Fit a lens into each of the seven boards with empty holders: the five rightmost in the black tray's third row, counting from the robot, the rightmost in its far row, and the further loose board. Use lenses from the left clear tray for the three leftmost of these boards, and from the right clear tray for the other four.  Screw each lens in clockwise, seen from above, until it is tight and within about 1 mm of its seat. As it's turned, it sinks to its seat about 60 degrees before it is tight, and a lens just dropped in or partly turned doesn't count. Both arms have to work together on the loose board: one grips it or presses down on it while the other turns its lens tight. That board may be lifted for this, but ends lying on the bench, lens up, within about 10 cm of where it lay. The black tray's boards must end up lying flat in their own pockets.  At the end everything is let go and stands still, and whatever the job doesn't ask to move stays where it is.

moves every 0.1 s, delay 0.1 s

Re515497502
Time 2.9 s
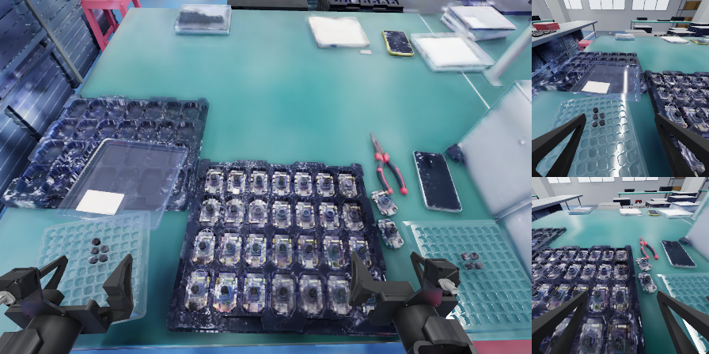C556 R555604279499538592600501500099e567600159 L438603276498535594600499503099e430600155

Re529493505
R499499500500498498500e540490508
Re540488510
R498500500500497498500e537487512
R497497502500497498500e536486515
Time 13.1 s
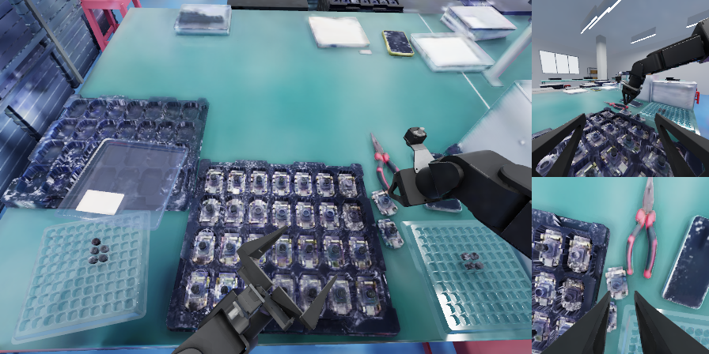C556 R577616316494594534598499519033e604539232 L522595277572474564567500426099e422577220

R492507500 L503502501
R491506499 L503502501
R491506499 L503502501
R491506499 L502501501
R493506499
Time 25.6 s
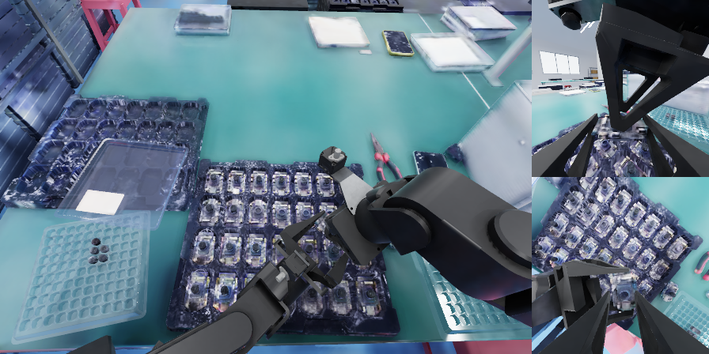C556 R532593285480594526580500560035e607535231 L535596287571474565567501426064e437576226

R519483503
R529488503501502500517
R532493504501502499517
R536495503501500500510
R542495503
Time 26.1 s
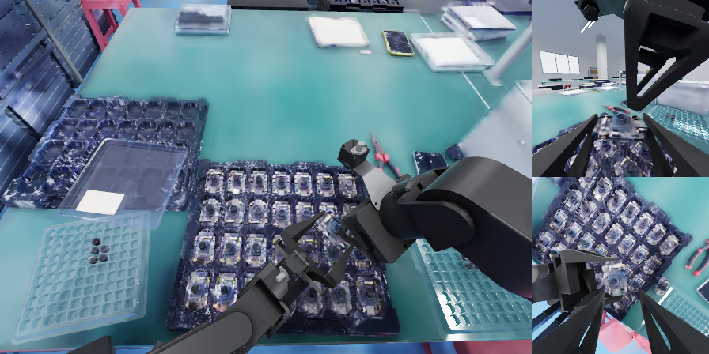C556 R539589284479594525578501562051e612531228 L535596287571474565567501426064e437576226

R540496506501503499500
R541498506501503499500
R540497504501500500500
R543497503
R549498505501504499500
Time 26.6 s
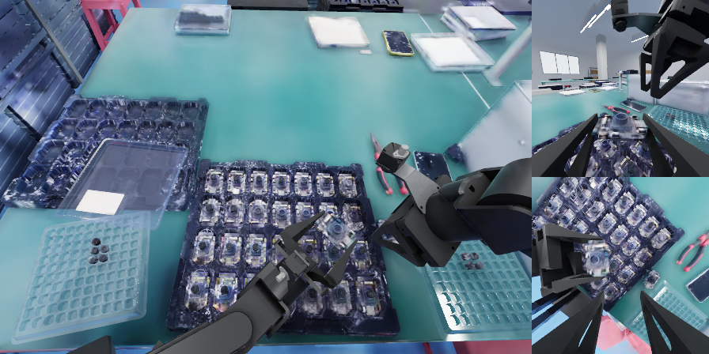C556 R553589284477594525575501566051e620527221 L535596287571474565567501426064e437576226

R544497504501501500500
R543498504
R544507504500503499500
R539515503
R544523501499502499500
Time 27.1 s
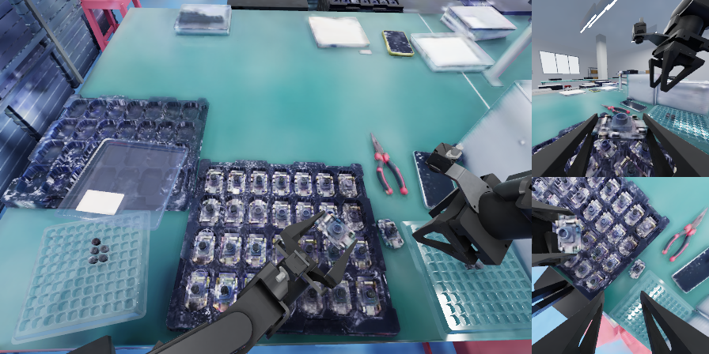C556 R567590285475594525573501569051e625524214 L535596287571474565567501426064e437576226

R537520499499503498500
R539520499499504497500
R538522498499501498500
R546529496498502498500
R540523496498504497500
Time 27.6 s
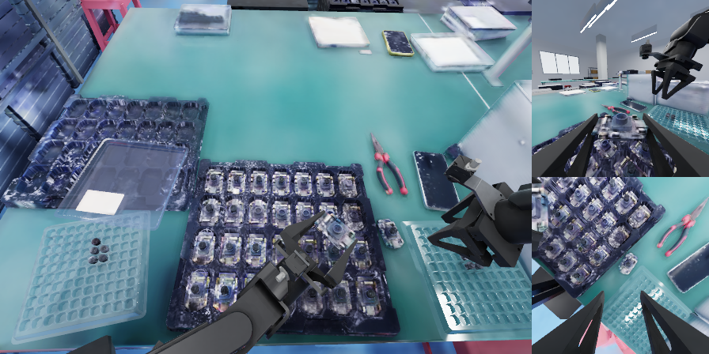C556 R578598287473593525570501571051e626525211 L535596287571474565567501426064e437576226

R540520496498503497500
R539520497
R549526496498502497500
R549527494498502497500
R543523496498503497500
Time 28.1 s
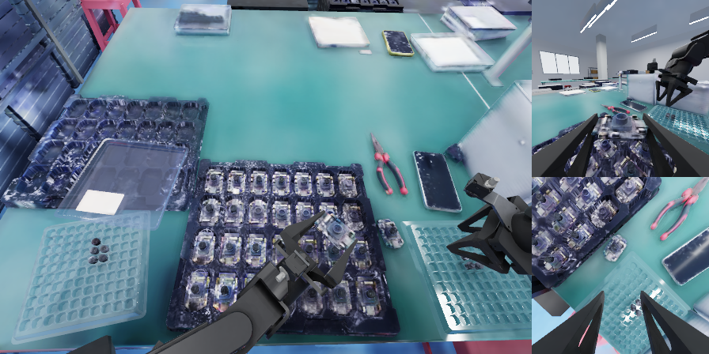C556 R592607286473593525569501573051e627526211 L535596287571474565567501426064e437576226

R535519496498502498500
R526514496
R519514497
R513514498
R512515497
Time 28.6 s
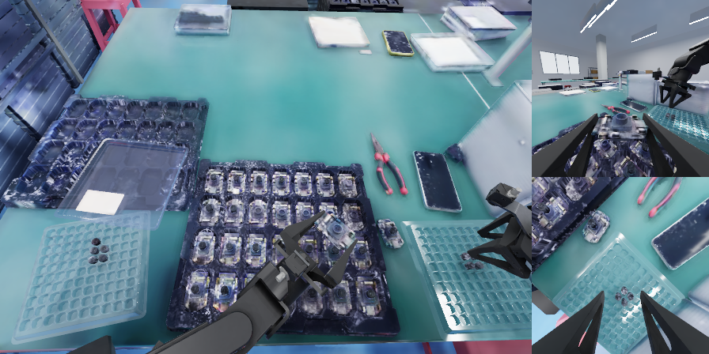C556 R604612286474593525569500572051e626527211 L535596287571474565567501426064e437576226

R512513497
R511510497499500498500
R507511497
R504512497
R503512497
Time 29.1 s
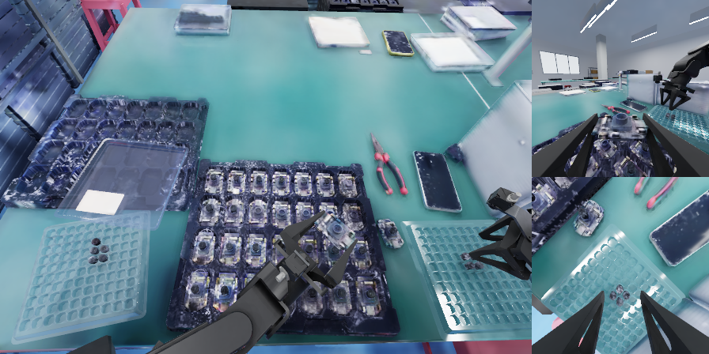C556 R606615286475594525569499572051e625528212 L535596287571474565567501426064e437576226

R503511497
R504510497
R504508497
R504507496
R504505497
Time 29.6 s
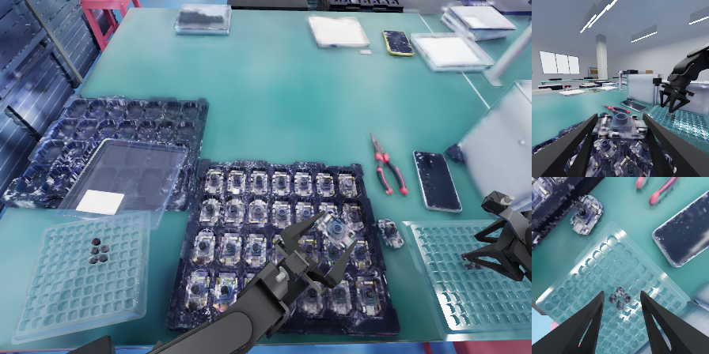C556 R606618286475594525569499572051e625529213 L535596287571474565567501426064e437576226

R503505497
R503505497
R503505497
R503504497
R501502499
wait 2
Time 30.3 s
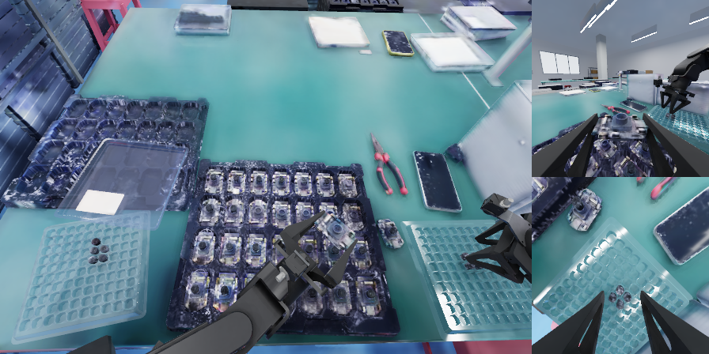C556 R607619286476594524569499572051e624530213 L535596287571474565567501426064e437576226

hold
R500503499500500500493
R498505499500500500493
R498506498499500500486
R497506499499500500491
R498505500500500500495
R499505500
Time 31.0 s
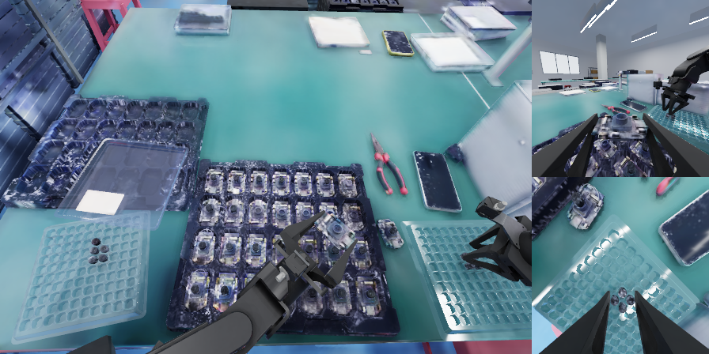C556 R606621285476594523569500573035e624531214 L535596287571474565567501426064e437576226

R500506499
R500506500
R500506500
R501506501
R501503501
